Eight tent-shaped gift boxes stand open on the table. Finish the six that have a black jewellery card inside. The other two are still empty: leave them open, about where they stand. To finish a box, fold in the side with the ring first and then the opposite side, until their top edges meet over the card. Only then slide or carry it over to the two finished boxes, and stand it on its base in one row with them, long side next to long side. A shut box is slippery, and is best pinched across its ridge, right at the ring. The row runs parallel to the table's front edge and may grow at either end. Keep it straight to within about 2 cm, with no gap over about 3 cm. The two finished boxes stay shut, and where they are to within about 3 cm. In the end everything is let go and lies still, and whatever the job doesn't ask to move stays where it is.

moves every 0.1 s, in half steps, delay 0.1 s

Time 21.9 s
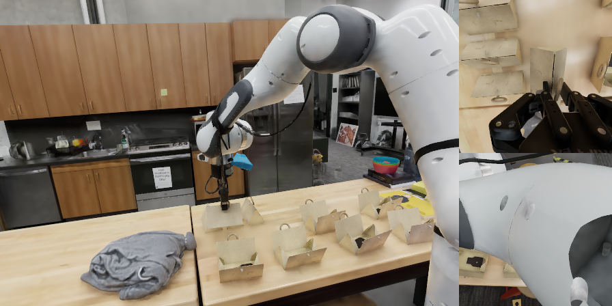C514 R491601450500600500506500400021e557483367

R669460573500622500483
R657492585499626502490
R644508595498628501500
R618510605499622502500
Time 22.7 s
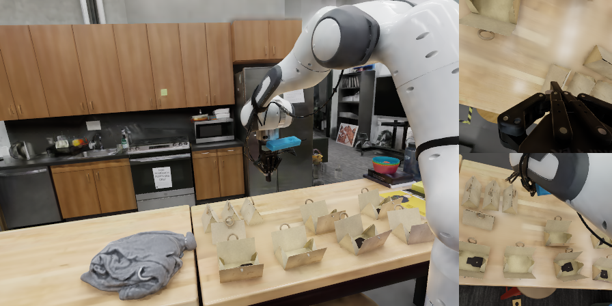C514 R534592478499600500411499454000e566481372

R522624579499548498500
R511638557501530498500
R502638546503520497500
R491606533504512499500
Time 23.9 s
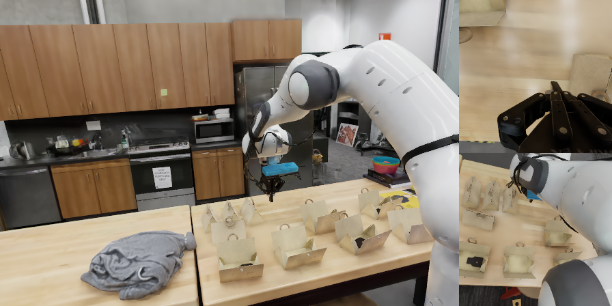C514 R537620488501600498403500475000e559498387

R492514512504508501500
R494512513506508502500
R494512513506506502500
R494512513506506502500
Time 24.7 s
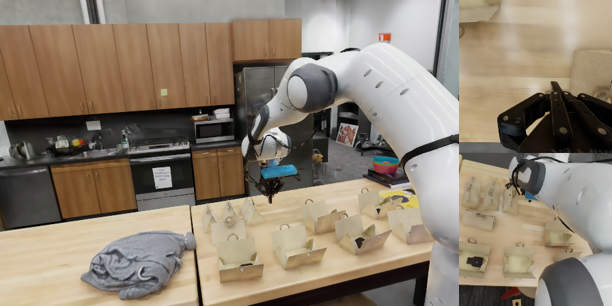C514 R536622489500600500402500478000e559500388

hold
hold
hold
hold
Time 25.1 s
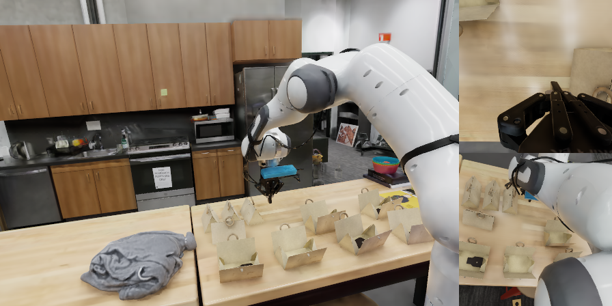C514 R536622490500600501402500479000e559500388

hold
R501470498498500499540
R501442498498500499540
R483418479498518499540
R470400459496538499540
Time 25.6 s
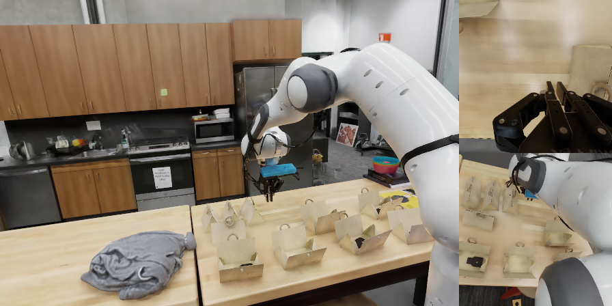C514 R535619491499600501402499480019e559499387

R447418429496566499540
R428446406497584497540
R419478387495596496540
R417496380495602496536
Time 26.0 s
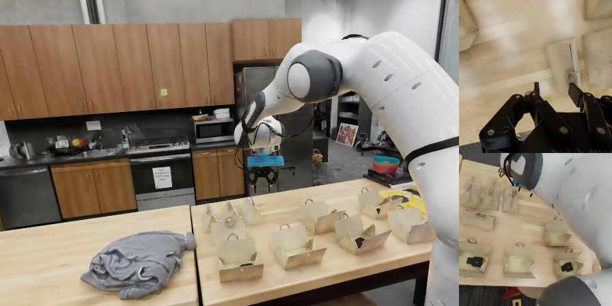C514 R525609486498600502401498512058e556494381

R422502385497606497526
R424500392499608498516
R427498395500608500506
R427496397500608500500
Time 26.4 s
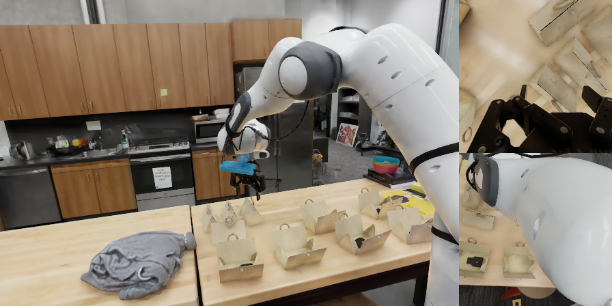C514 R510610471500600500421500561089e549491372

R428496399500608500500
R428496399500606500500
R439496413500592500500
R452496425500578500500
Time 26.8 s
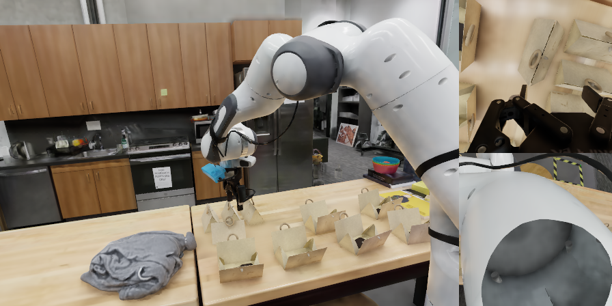C514 R496611458501600500464500593089e544490364

R478494451500552500500
R499494473500530500500
R512494487500514500500
R517494490500508500500
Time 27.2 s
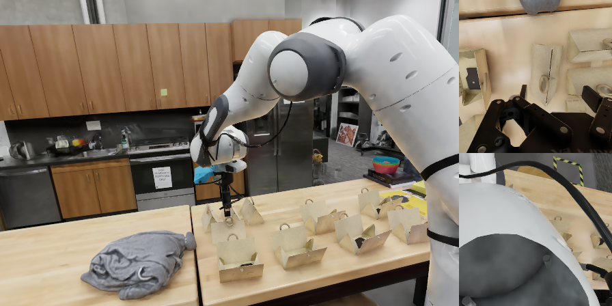C514 R490611451501600500489500599089e541490360

R515494490
R512494487
R508494486
R504492486
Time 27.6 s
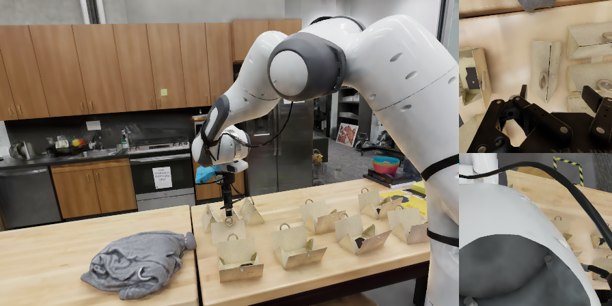C514 R491611452501600500492500600089e541489359

R501492490
R499494496
hold
hold
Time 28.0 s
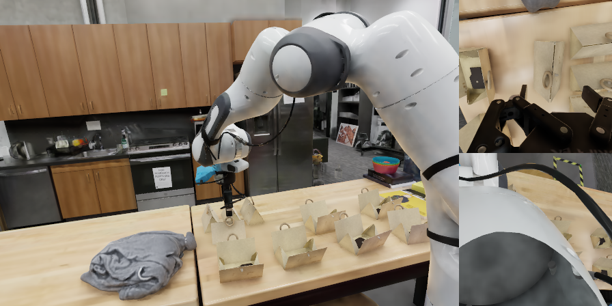C514 R491610450501600500492500600089e542488358

hold
hold
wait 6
R498528506500500500466
R498552508500500500466
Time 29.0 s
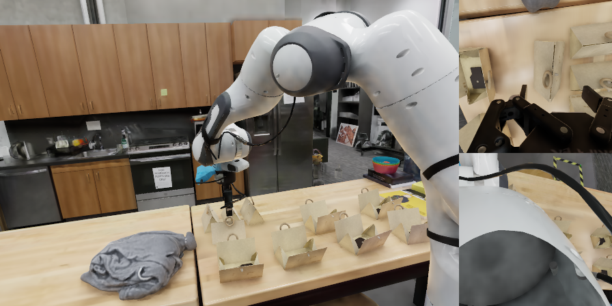C514 R492610450501600500492500600087e542488358

R498572508500500500470
R498582506500498500481
R498564506500498500491
R498538506
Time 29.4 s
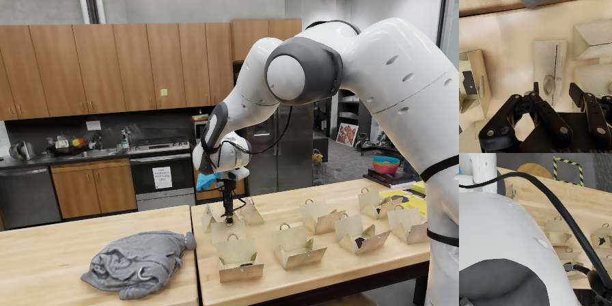C514 R492618450501600501494500600055e539491360

R496516507
R492502506
R492500506
R493500504
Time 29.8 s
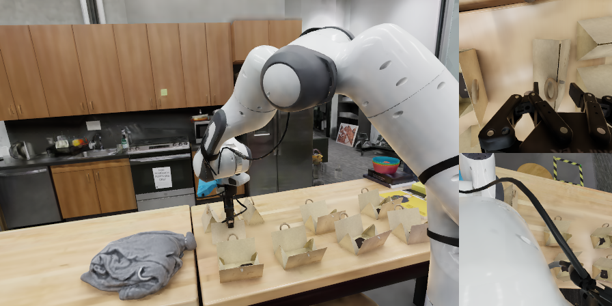C514 R492621450502600501494499600055e538493361

R495500505
R495502503
hold
hold
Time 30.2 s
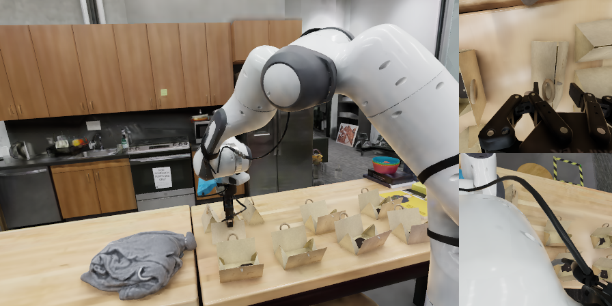C514 R492621451500600501493499600055e538493361

hold
hold
hold
hold
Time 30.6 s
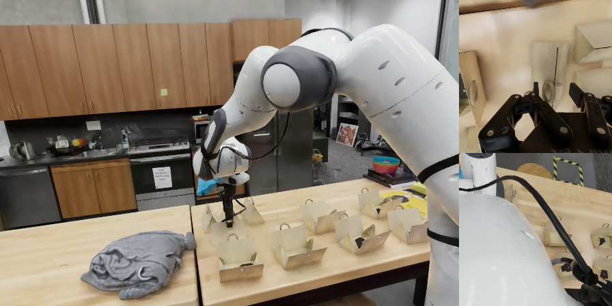C514 R491621451500600501492499600055e538494361

hold
hold
R502498499498500499460
R502498499498500499460
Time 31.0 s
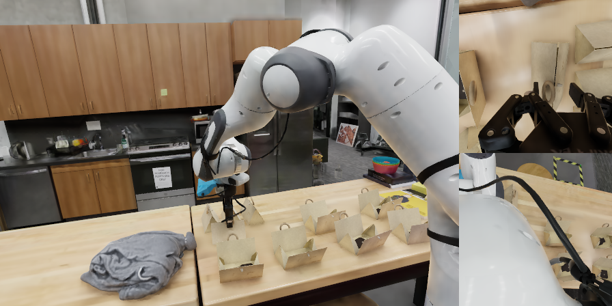C514 R491622451501600501492500600053e538494362

R502498499500500500460
R502498501500500500460
R502498501500500500470
R502498501500500500475
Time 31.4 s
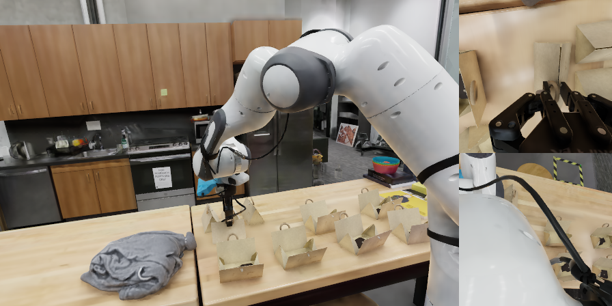C514 R491622451501600500492500600025e538494362

R502498501500500500475
R502498501500500500475
R501498498
R501498498
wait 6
R502474499500498500490
R507450498500496500490
R536444491500478500490
R565446483500460500490
R618464476501430498490
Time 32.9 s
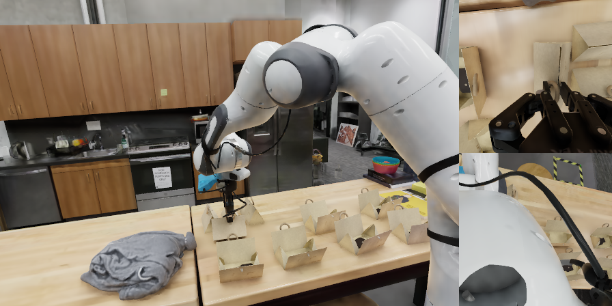C514 R493617452500600500487500599025e540491361

R664480470501408498490
R689488492502392501490
R696490510501384502490
R638488511501414504490
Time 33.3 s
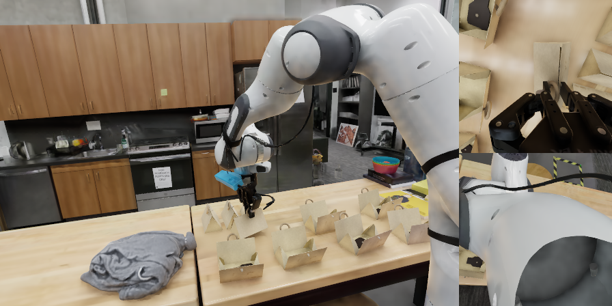C514 R515615452502600499445502584025e550484361

R608488546503412505490
R553490540505436504490
R560494577505420504490
R551498618506408502490
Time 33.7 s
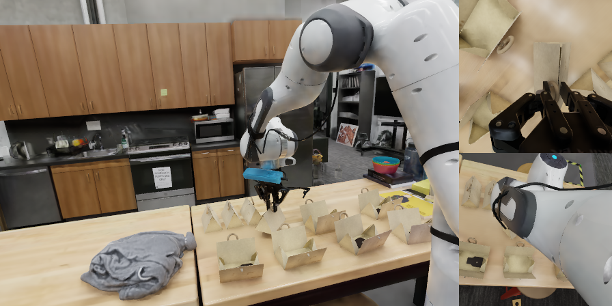C514 R533613457500600498416501555025e559481366

R547500660506394500490
R532506672503398497490
R512516667502406494490
R493534639502426494490
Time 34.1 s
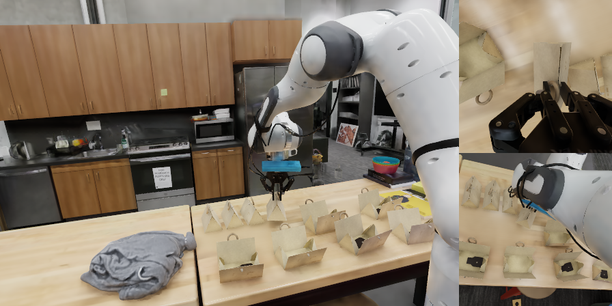C514 R541610475498600500400498509025e562485375

R483548616502442494490
R480556582502464494490
R482556557500480494490
R484546537501490496490
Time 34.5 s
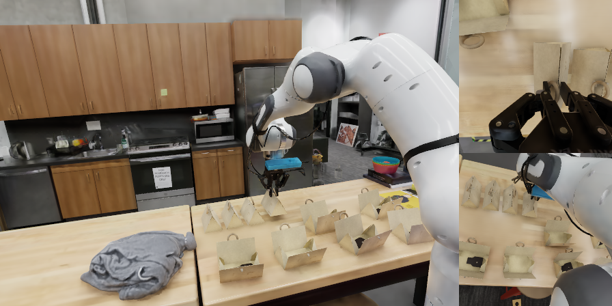C514 R540615490498600500402498482025e561495385

R485538523501494496490
R487528517
R488522513
R492518512
